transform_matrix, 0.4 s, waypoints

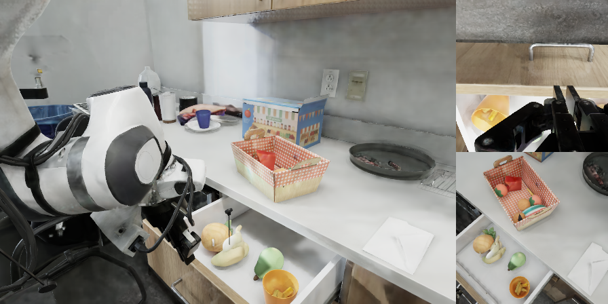R 407 27 201, 25 -4 -97, 1 100 -4, 10. Camera 170 -347 589, 64 68 -36, 72 -69 -1
matrix: -0.968 0.012 0.252 0.407 0.002 0.999 -0.038 0.027 -0.253 -0.036 -0.967 0.201; gripper: 0.010

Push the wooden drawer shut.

matrix: -0.962 0.003 0.272 0.366 0.002 1.000 -0.004 0.037 -0.272 -0.003 -0.962 0.178
